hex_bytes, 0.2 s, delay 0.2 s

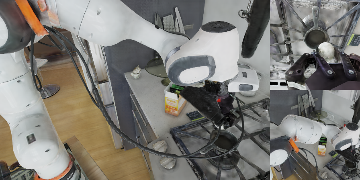R 257 436 410, 23 97 9, -36 0 93, 42. Camera 576, -6 55 83, 99 10 0

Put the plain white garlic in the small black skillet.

8367E58B6800800800F94
